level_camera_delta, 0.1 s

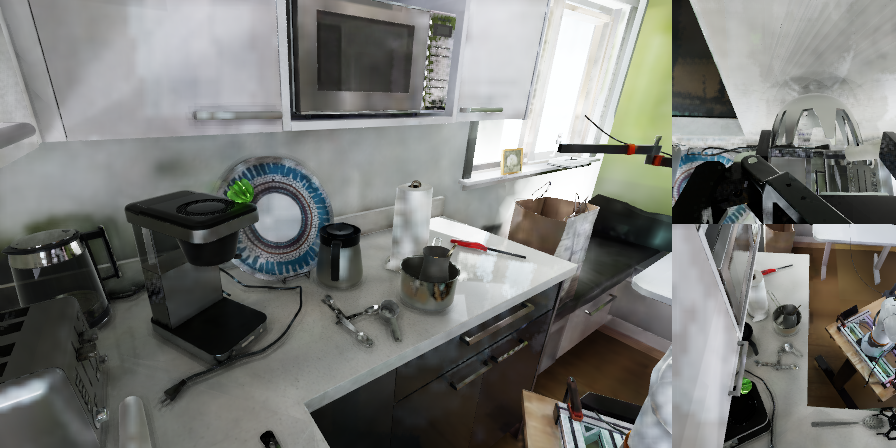R 48 527 162, -52 53 67, -79 0 -61, 80. Camera 562, 0 36 93, 100 -1 0

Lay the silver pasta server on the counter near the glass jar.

R501497500500500500501
